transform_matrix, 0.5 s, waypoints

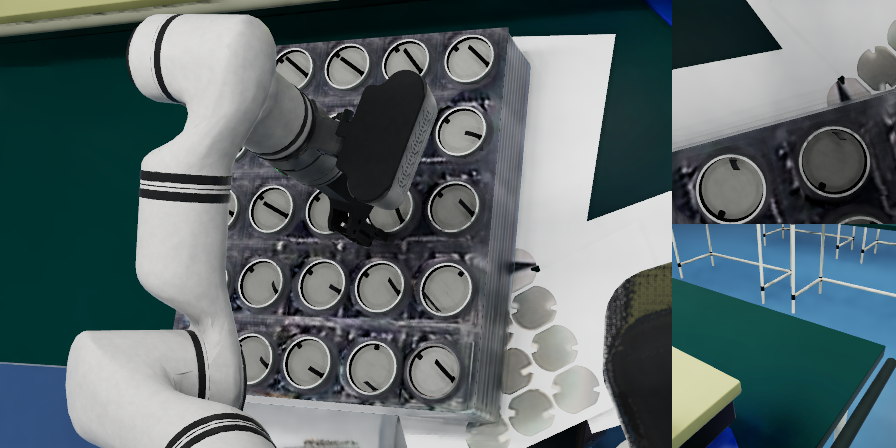R 430 -317 200, 79 23 -58, 28 -96 1, 62. L 375 260 94, 0 0 -100, -81 59 -1, 47. Camera -5 1 936, 39 32 -87, -20 -89 -42
right matrix: 0.550 0.283 0.786 0.430 0.170 -0.959 0.227 -0.317 0.818 0.009 -0.575 0.200; gripper: 0.062
left matrix: -0.587 -0.810 0.004 0.375 -0.810 0.587 -0.003 0.260 0.000 -0.005 -1.000 0.094; gripper: 0.047

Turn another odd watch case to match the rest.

left matrix: -0.200 -0.980 0.000 0.373 -0.980 0.200 -0.004 0.260 0.004 -0.001 -1.000 0.093; gripper: 0.037
